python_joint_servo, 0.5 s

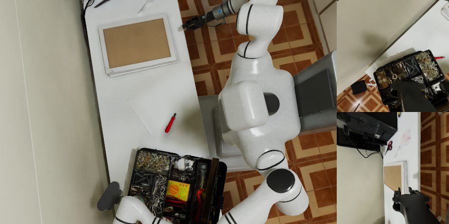R joints -32 79 -147 -46 -144 66 289, 125 -454 90, 85 8 -53, -52 -5 -85, 36. L joints -64 -76 135 55 92 83 -167, 397 255 185, -3 0 -100, -63 -77 2, 3. Camera 277 112 1301, -2 -15 -99, -99 12 0
right.servo_j([-0.560, 1.379, -2.572, -0.801, -2.505, 1.145, 5.051])
right.gripper.move(0.036)
left.servo_j([-1.120, -1.331, 2.359, 0.967, 1.610, 1.447, -2.919])
left.gripper.move(0.003)

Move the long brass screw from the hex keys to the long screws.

right.gripper.move(0.037)
left.servo_j([-1.129, -1.369, 2.363, 0.916, 1.641, 1.404, -3.180])
left.gripper.move(0.000)
